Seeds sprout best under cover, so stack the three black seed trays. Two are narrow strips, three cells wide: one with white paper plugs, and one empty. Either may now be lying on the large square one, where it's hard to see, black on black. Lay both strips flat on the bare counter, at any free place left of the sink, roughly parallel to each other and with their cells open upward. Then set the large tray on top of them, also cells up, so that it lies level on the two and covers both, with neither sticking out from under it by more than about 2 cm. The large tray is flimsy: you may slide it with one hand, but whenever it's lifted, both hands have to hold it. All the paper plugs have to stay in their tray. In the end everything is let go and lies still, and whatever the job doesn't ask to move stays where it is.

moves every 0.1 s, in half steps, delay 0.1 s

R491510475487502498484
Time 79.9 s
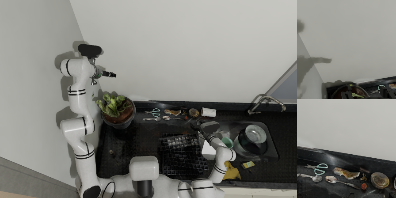C556 R578765378479558579597500526062e579752276 L447676404511579561598501481062e438647316

R483520452475504496484
R479524441470502491490
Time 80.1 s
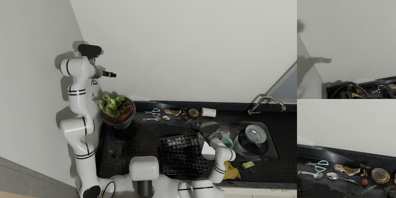C556 R577767375480563575597502524052e579752276 L447676404511579561598501481062e438647316

R479524439468502492500
R487514462481500493500
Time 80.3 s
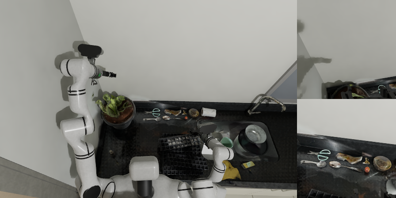C556 R574771366483574565597503522047e582751279 L447676404511579561598501481062e438647316

R489512463481500493500
R482522444470504493500
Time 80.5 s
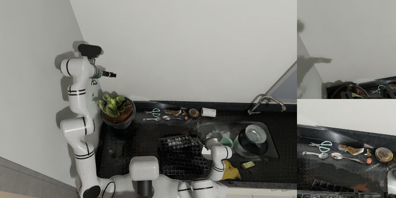C556 R573772363485579560598503521047e583749281 L447676404511579561598501481062e438647316

R485512464481500493500
R490510469485500495500e528480511
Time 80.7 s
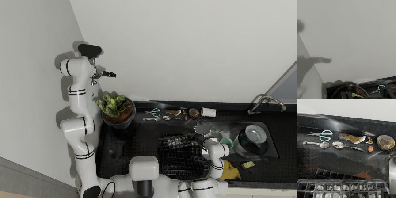C556 R571774358487584553598502521047e585748284 L447676404511579561598501481062e438647316

R489516459479504496500e536474510
R492516457479500494500
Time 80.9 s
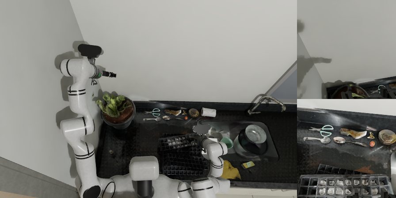C556 R569776354488588546598503519047e587746285 L447676404511579561598501481062e438647316

R496506478489500496500
R493506483491500497500
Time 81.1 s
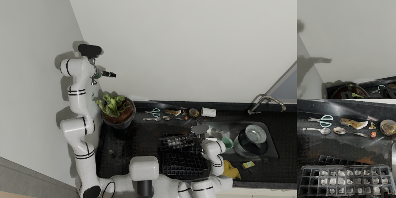C556 R569777351489590542598503519047e588744286 L447676404511579561598501481062e438647316

R493508481489500498500e529476505
R493506481489500498500e537470502
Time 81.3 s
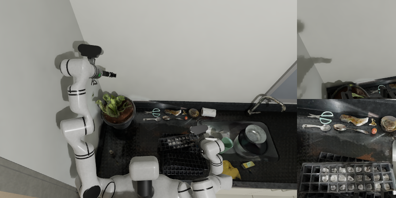C556 R567778349489592539598504518047e590743287 L447676404511579561598501481062e438647316

R503504483491500496500
R499504486493502497500
